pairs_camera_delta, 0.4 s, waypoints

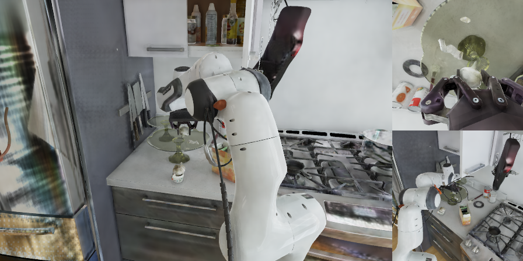R -58 11 1251, -1 76 65, -100 1 -2, 50. Camera 631, 0 -93 -38

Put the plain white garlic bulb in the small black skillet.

position x=+6 y=-25 z=-37 rotation rx=-0.9 ry=-0.1 rz=+0.2 grip=-40
